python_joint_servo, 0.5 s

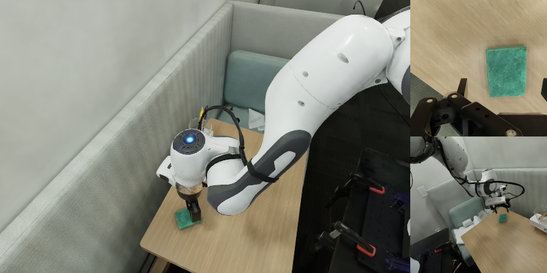R joints 12 55 9 -97 -22 152 -17, 602 228 78, 2 -4 -100, -79 62 -4, 87. Camera 410 490 796, 33 -57 -75, -83 -55 5
arm.servo_j([0.207, 0.964, 0.150, -1.686, -0.378, 2.661, -0.305])
arm.gripper.move(0.087)

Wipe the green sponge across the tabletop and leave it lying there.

arm.servo_j([0.183, 1.002, 0.195, -1.655, -0.373, 2.657, -0.371])
arm.gripper.move(0.088)
